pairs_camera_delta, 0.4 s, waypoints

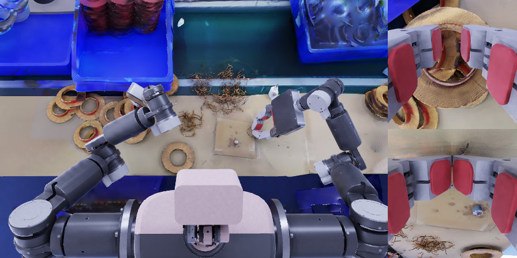R 262 8 1265, -41 33 85, 4 94 -35, 7. L -202 -93 1208, -22 2 97, 82 54 18, 38. Camera 1194, 0 -36 -93

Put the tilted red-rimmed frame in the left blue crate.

R: position x=+36 y=+0 z=+1 rotation rx=-0.2 ry=+0.3 rz=+0.0 grip=-1 | L: position x=-1 y=-2 z=-1 rotation rx=+0.5 ry=+0.0 rz=+0.0 grip=+37
